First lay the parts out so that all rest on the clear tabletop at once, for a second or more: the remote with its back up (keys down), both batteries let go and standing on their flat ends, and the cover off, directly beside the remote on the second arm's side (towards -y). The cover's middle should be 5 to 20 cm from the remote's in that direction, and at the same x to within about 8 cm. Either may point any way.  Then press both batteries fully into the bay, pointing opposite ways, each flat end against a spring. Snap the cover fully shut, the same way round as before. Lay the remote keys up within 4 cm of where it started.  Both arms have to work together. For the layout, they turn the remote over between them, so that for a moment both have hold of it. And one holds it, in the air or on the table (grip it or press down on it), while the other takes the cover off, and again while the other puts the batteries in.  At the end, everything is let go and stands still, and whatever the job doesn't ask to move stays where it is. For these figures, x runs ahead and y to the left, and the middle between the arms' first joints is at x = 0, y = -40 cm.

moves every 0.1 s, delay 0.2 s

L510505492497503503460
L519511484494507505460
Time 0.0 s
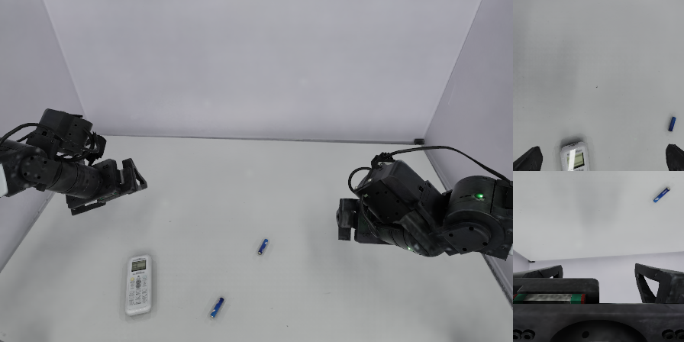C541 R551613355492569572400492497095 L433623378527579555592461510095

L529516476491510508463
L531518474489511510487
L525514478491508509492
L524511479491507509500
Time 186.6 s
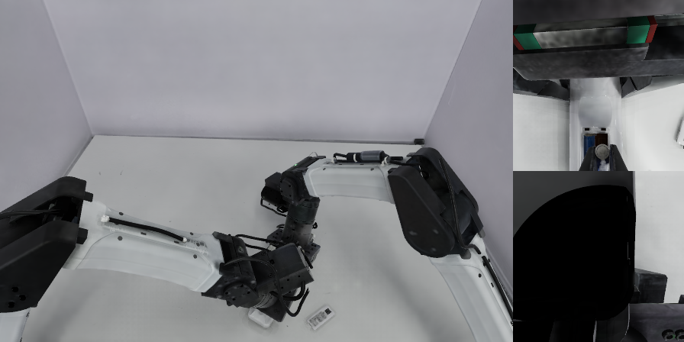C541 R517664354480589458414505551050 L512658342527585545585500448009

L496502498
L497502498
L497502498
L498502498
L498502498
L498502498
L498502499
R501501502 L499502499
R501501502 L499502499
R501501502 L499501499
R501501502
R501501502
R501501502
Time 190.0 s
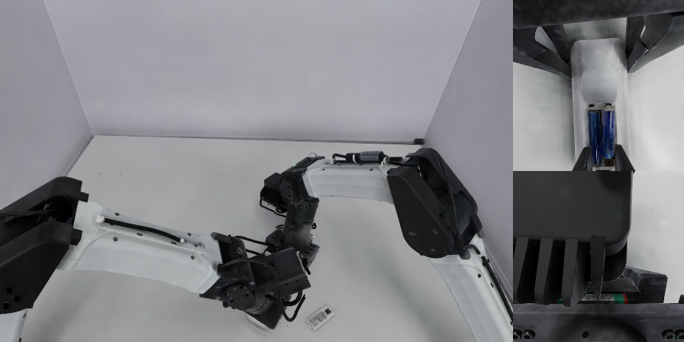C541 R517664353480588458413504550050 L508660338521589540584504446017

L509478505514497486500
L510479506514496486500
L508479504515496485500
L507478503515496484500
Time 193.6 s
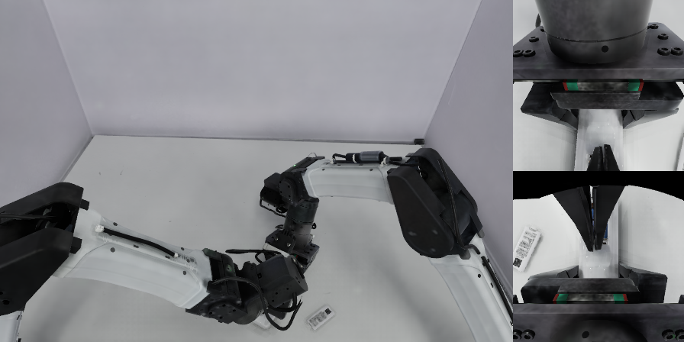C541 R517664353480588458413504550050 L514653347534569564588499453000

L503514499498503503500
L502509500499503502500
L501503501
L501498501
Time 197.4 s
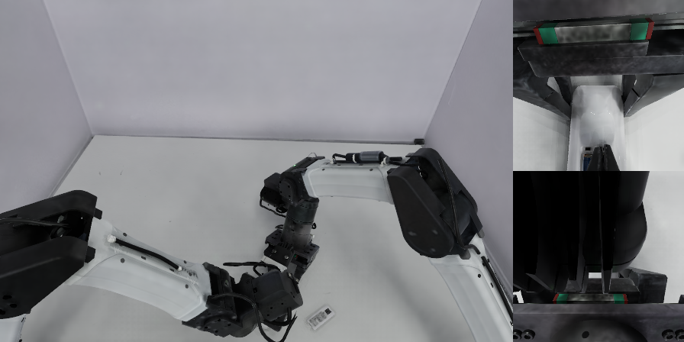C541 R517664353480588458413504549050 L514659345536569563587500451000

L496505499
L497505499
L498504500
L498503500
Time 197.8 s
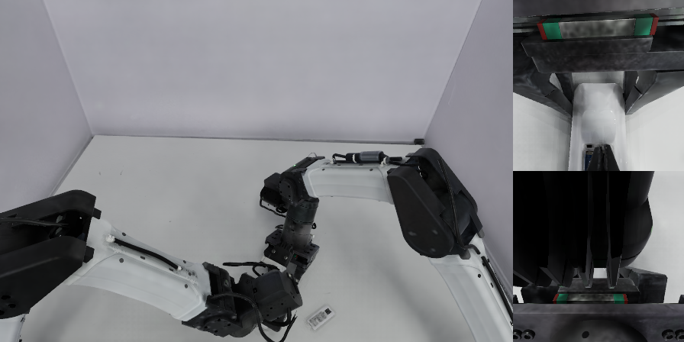C541 R517664353480588458413504549050 L513659345535570563587500451000

L498503500
L498503500
L499503500
L499503500
L499503500
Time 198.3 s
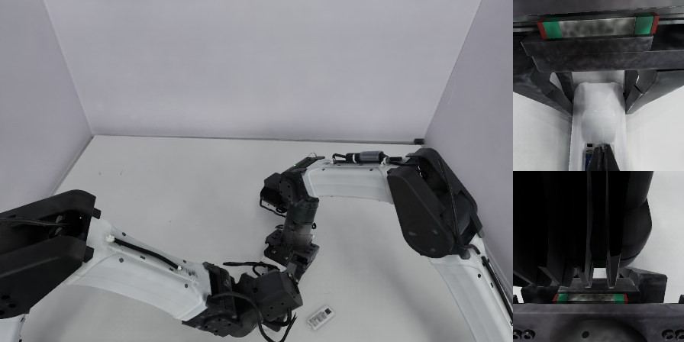C541 R517664353480588458413504549050 L513659345535570562587500451000

L499503500
L499503500
L500503500
L500503499
L500498500
L501493500
L501488501
L502483501
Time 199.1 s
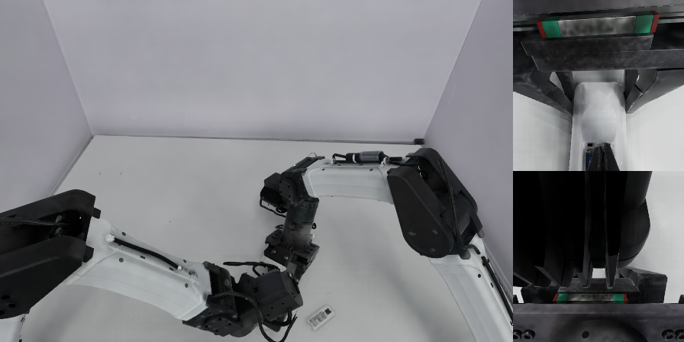C541 R517664353480588458413504549050 L513659345534571562587501451000

L502483501
L503483501501500497500
L500482495502500496540
L498480490502500495540
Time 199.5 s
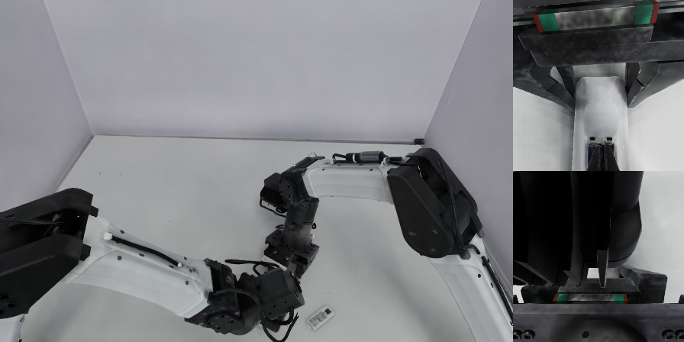C541 R517664353480588458413504549050 L512659344532573560587503450000

L495479486503500494531
L502479487502500492505
L506479487503500492500
L508477491503499491500
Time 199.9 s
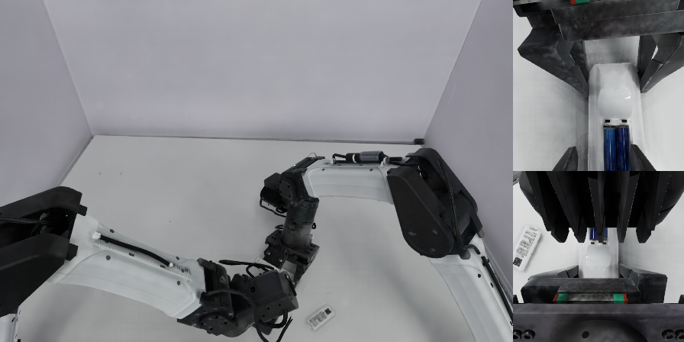C541 R517664353480588457413504549050 L507659341529575560587507450039

L508477492503499490500
L507476492503500490500
L508475493503500489500
L509475494504499489500
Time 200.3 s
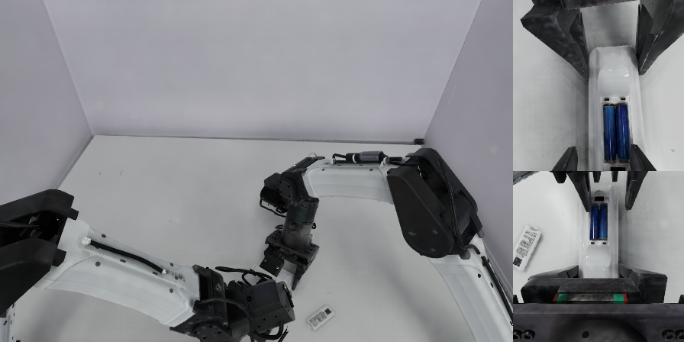C541 R517664353480588457413504549050 L505659338528576559586508450040

L508475494504499490500
L510476497504498490500
L511475502504498489500
L512475505505498489500
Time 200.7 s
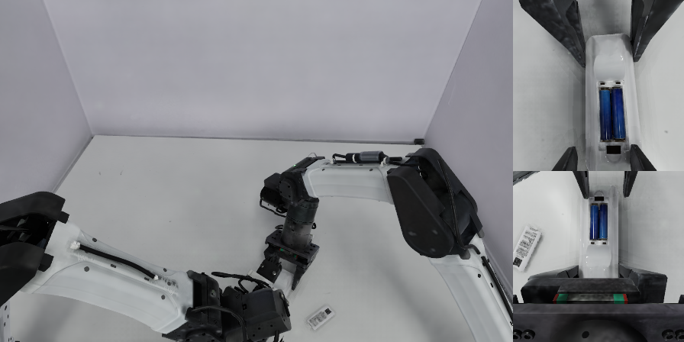C541 R517664353480588457413504549050 L504659334528576558586507449040

L512475506505498489500
L513475506505498489500
L513475506505498489500
L513476506505498489500
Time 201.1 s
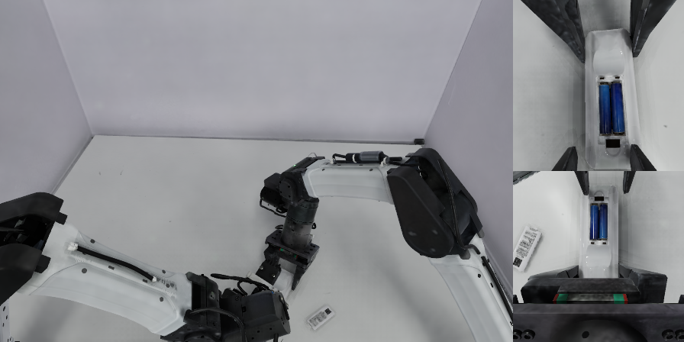C541 R517664353480588457413504549050 L503659334528577558585507449040

L513478506505498490500
L511485505504498492500
L508492503503498495500
L505497502501499497500
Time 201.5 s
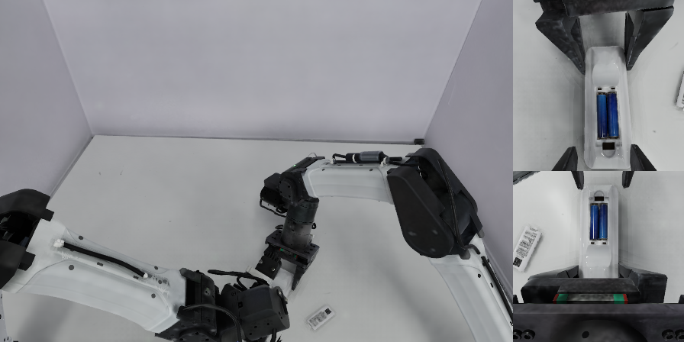C541 R517664353480588457413504549050 L505654335532573560586503449040

L503500501
hold
hold
L499502500
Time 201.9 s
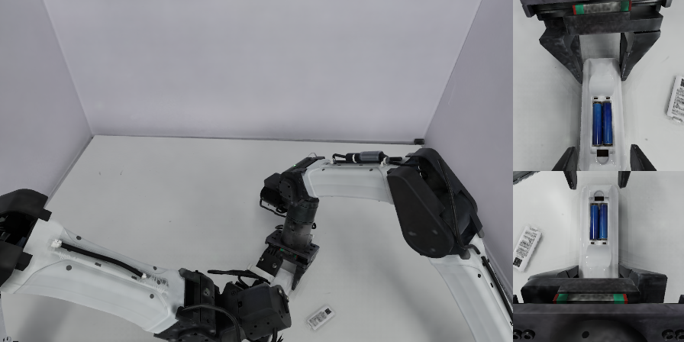C541 R517664353480588457413504549050 L507652335534571562587501450040

L499502500
L499503500
L499502500
L499502500
L499502500
L499502500
L511500492497505503500
L522498484495510505500
L536502484492516507500
L544509485491520510500
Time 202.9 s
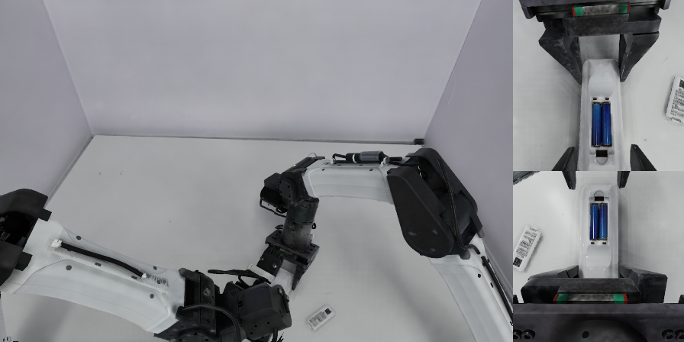C541 R517664353480588457413504549050 L508651335535571561587500450040

L530516488492517511500
L525521490492517512500
L520521493493516511500
L524517496493516509500
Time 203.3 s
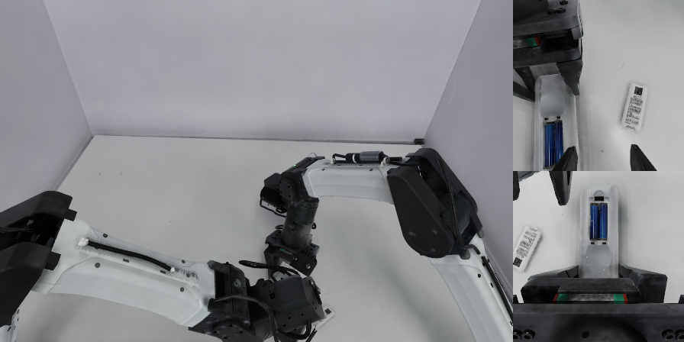C541 R517664353480588457413504549050 L521651332540576552580499440040

L520514498494514508500
L515514497494512507500
L512512496495511507500
L511511496495510506500
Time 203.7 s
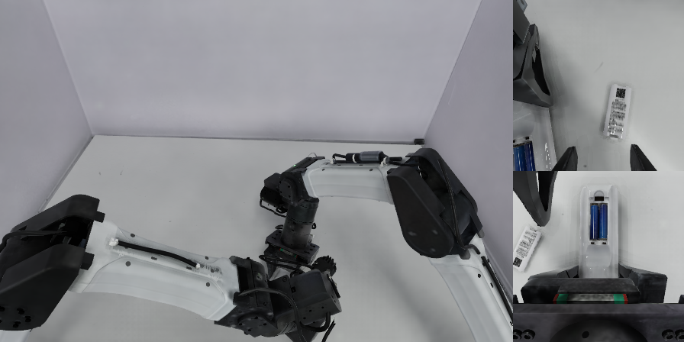C541 R517664353480588457413504549050 L527654331540581543573500432040

L510511497496509505500
L509511498496508505500
L508510498496508505500
L509510499496508505500
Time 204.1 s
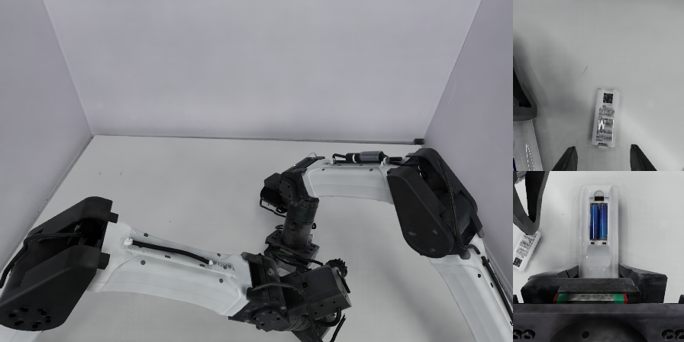C541 R517664353480588457413504549050 L531656331540583538569500427040

L507509499497507504500
L504508499498506504500
L501508498498505503500
L501506498498504503500
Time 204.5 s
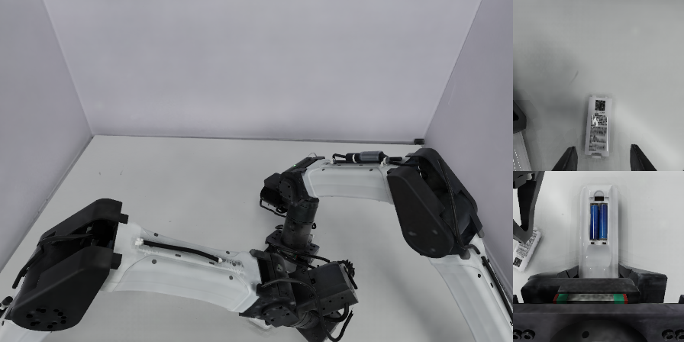C541 R517664353480588457413504549050 L534657331540585535566500425040

L501506498498504502500
L501505499498504502500
L501505499499503502500
L500504500
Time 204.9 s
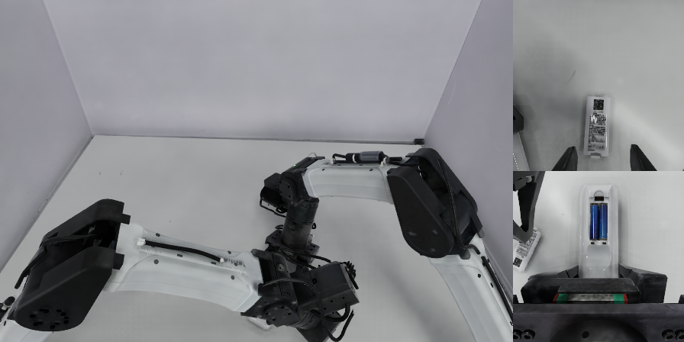C541 R517664353480588457413504549050 L534658330540585534564501423040

hold
hold
hold
hold
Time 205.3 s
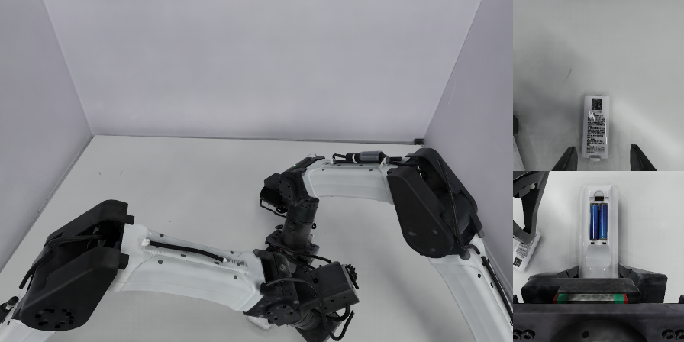C541 R517664353480588457413504549050 L534659330539586532562501422040

L497505501500502499500
L495509502500504499500
L493513502500505499500
L493511502500505499500
L498503502500504497500
L502500500501503496500
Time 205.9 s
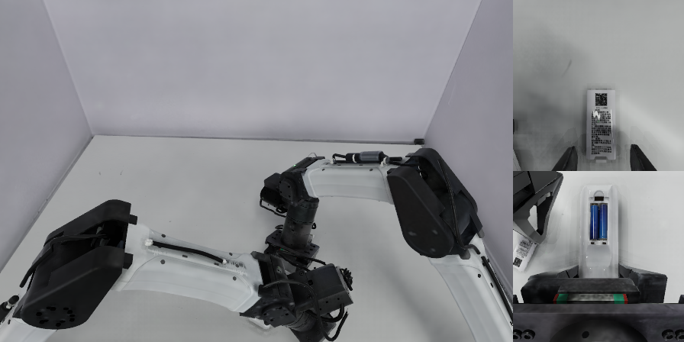C541 R517664353480588457413504549050 L531663330538587530560502420040

L503500500501502496500
L503502499501501496500
L501504499
L500505499
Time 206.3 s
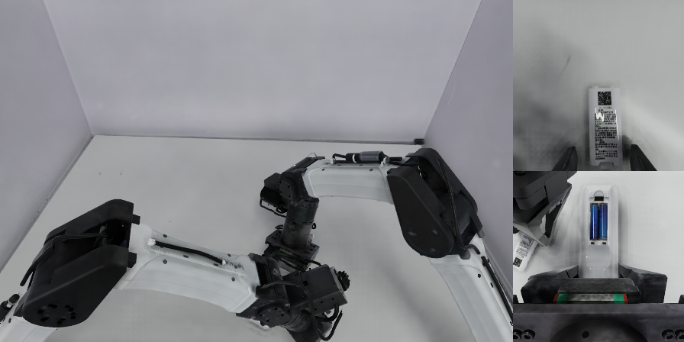C541 R517664353480588457413504549050 L531665331539587530558501418040

L499505499
L497505499
L497504498
L497505498
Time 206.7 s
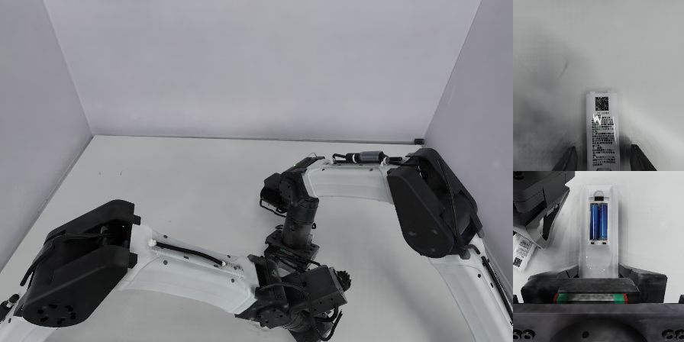C541 R517664353480588457413504549050 L532665331541586530558501418040

L496505499
L496505498
L495505498
L495505498
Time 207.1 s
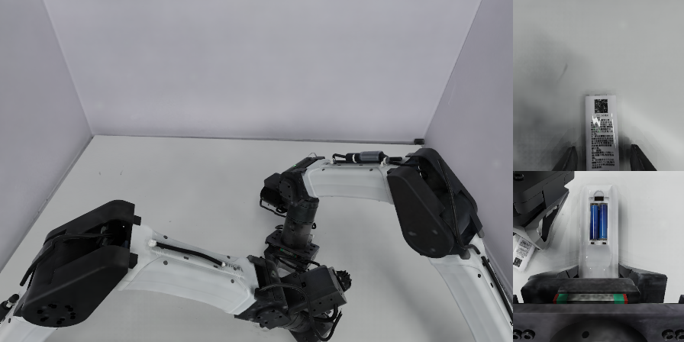C541 R517664353480588457413504549050 L533665331543585530558500418040

L494505498
L495505498499500503500
L495504498499500503500
L495504498499500503500
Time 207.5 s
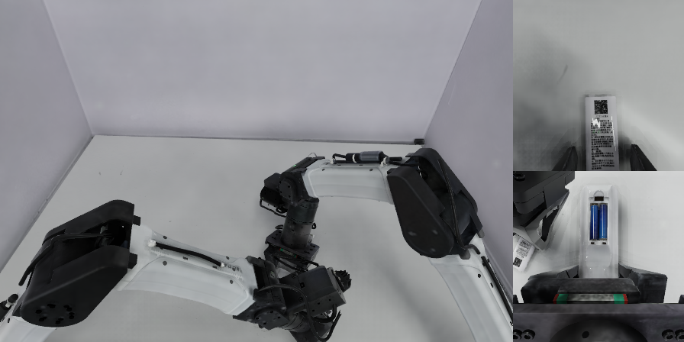C541 R517664353480588457413504549050 L533665331544585531558500418040

L495504498499500503500
L495504499499499503477
L495504499499499503477
L496504497499500503484
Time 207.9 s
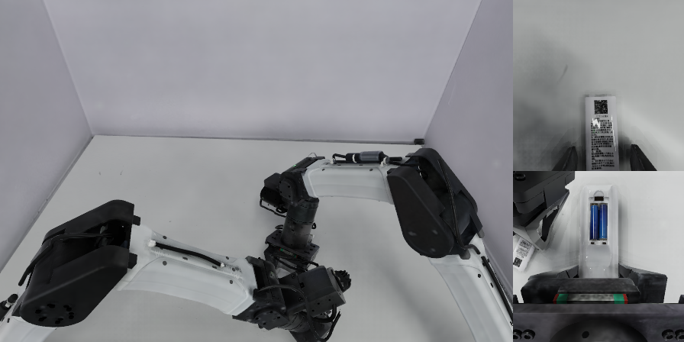C541 R517664353480588457413504549050 L533665331543585531558500418037

L497503498499500502494
L498503498499500502494
L498503499499500502494
L501497498501500499504
L504492498503500496500
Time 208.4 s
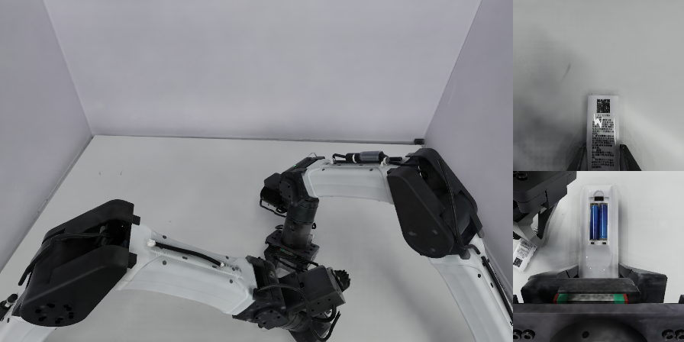C541 R517664353480588457413504549050 L532665331543585531558501418024

L505481498503500495500
L505470500504500494500
L496456498503497496500
L489441496502494496500
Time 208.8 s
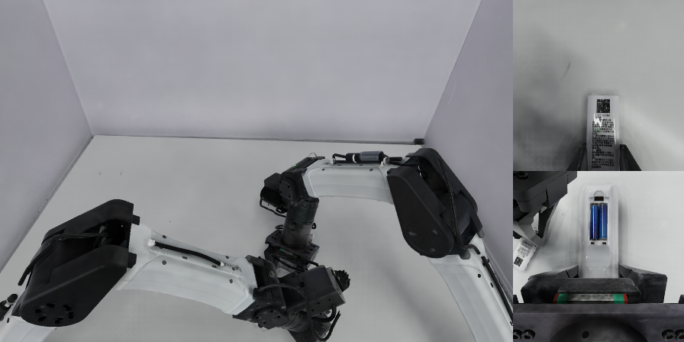C541 R517664353480588457413504549050 L532665331542585531558501418024

L479443495501488495500
L475447496502483492500
L474458498503481491500
L473468499503479491500
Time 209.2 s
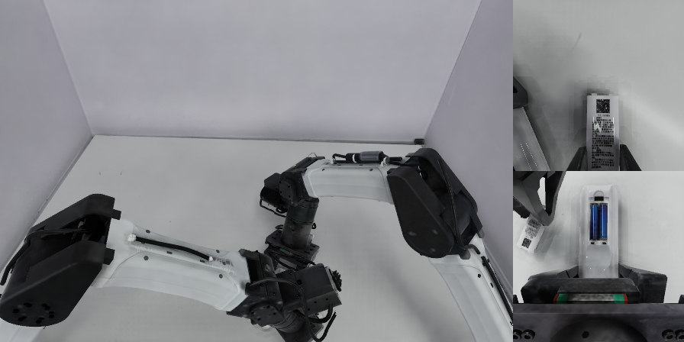C541 R517664353480588457413504549050 L524660328534589529561503421024

L476473501503479491500
L480473502503479490500
L491470504504483488500
L501472512505485487500
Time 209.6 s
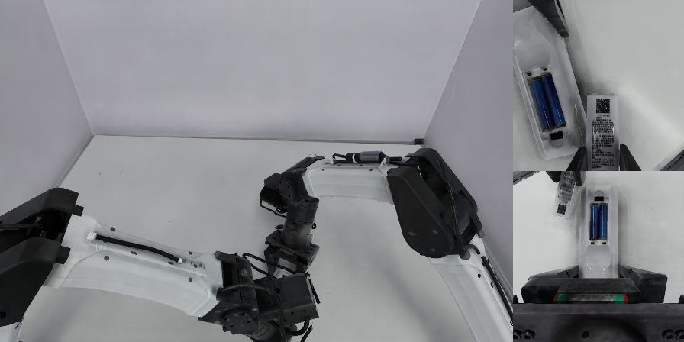C541 R517664353480588457413504549050 L510659325523592532572506431024

L507476518505487488500
L508480521506488489500
L510481521506490489500
L511482522506490489500
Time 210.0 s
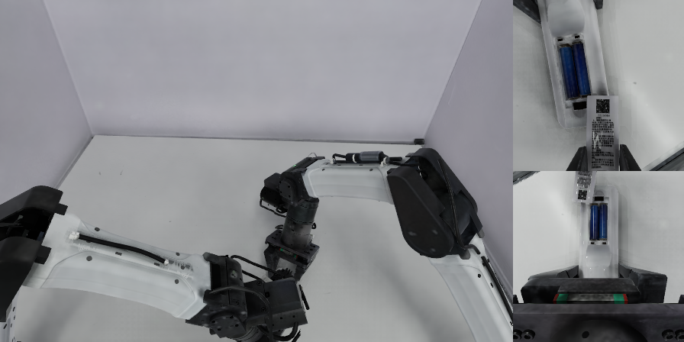C541 R517664353480588457413504549050 L504658324519592533580506440024

L511484522506491489500
L509485524506491490500
L507487525506490491500
L505488524506491492500
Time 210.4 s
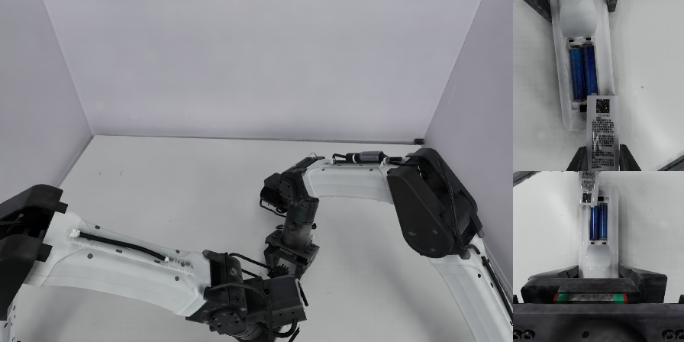C541 R517664353480588457414505550050 L504658325518592534582504443023

L507488520506493493500
L507488516506494493500
L510487514506496493500
L509487514506496493500
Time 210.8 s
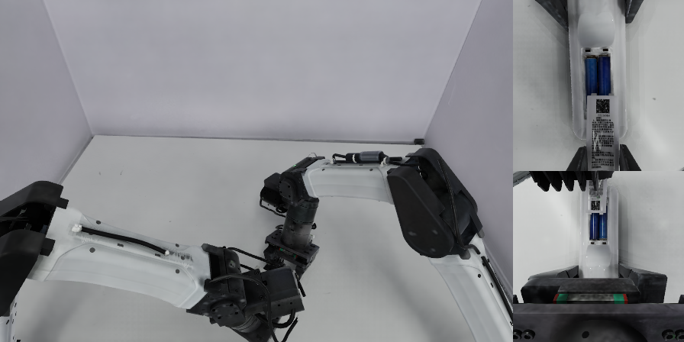C541 R517664353480588457414505550050 L503658328517592535585504447023

L510487514506496493500
L509487513506496493500
L509488512505497493500
L510489506503499493500
L510491501502500494500
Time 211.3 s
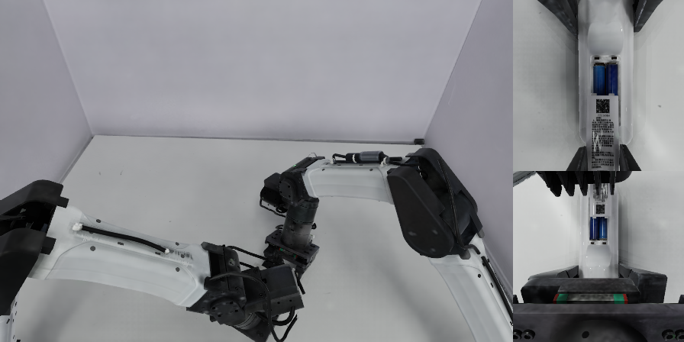C541 R517664353480588457414505550050 L503658331517591538587505450023

L508492498501501496500
L505493497
L503495497
L502496498
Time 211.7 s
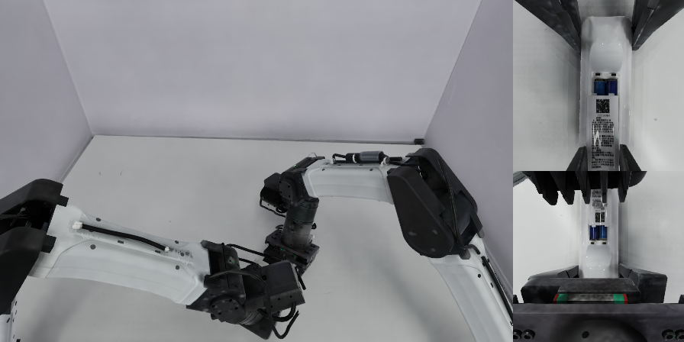C541 R517664353480588457414505550050 L505656333520589541588503452023

L501498498
hold
L500501498
hold
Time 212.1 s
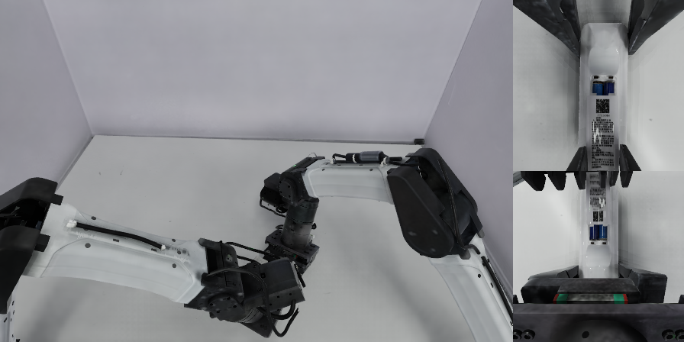C541 R517664353480588457414505550050 L505655333521589541588501452023

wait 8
L501502504
L502502507
L503503510500501500500
L505503511
L505504511
L506507511
L506510509
L505512508
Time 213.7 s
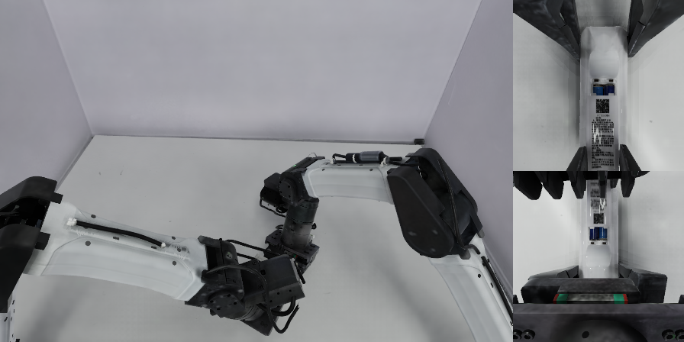C541 R517664353480588457414505550050 L505654334521589541587502451023

L505512507
L504512507
L503511506
L503511506
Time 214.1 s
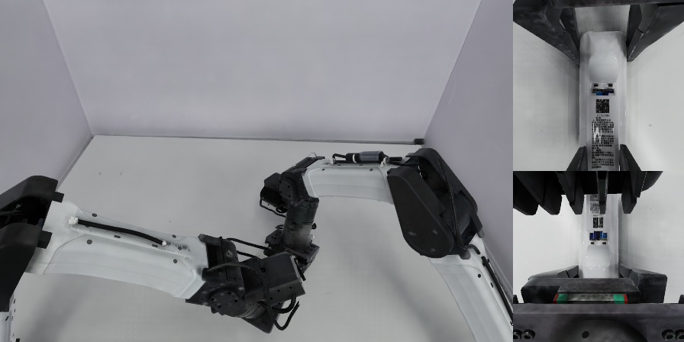C541 R517664353480588457414505550050 L506655335522589541587501450023

L503511506
L502510505
L502505503
L503500501
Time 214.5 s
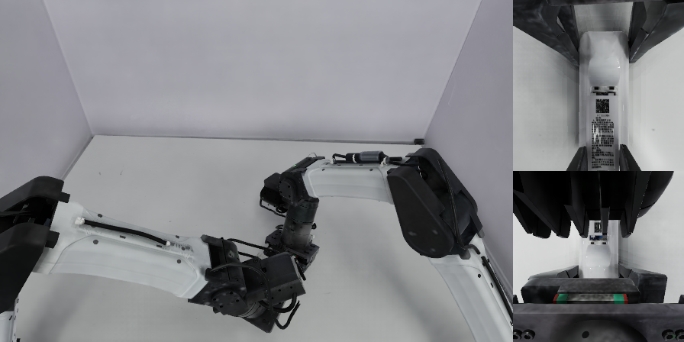C541 R517664353480588457414505550050 L506657336521589541587502451023

L503497500
L502498500
hold
hold
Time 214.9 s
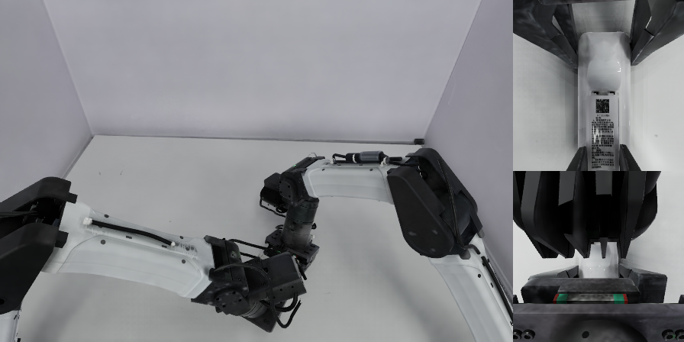C541 R517664353480588457414504550050 L507658336522589541587501450023

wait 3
L498502499
L498504499
L498507499
L498510499
L497510499
L495510499
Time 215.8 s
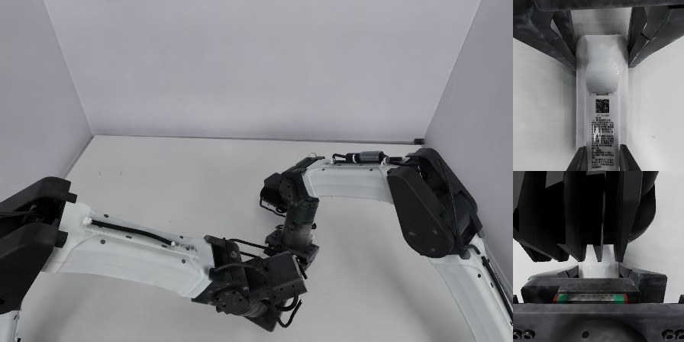C541 R517664353480588457414504550050 L507657337523588541587501450023

L494510498
L493510498
L493510498
L493510498
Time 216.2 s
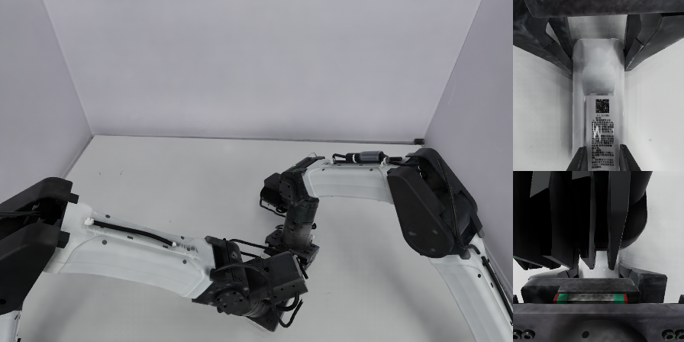C541 R517664353480588457414504550050 L508657337524588541587500450023

L493509498
L495506499
L495505499
L496504498
